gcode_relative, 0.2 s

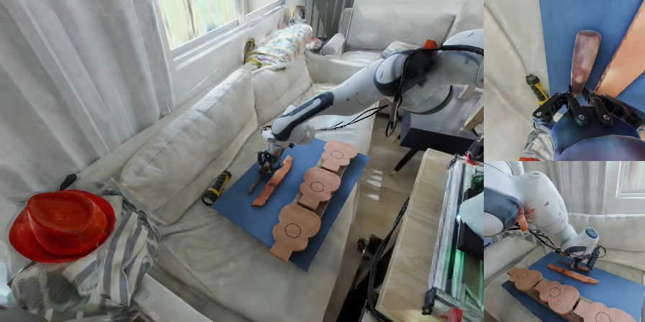R 690 -69 77, 22 44 -87, -96 -7 -28, 28. Camera 261 548 856, 49 -54 -68, -78 -62 -7

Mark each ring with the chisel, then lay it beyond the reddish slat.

G91 G1 X-0.2 Y-0.4 Z0.3 A0.0 B0.0 C0.0 S0.0
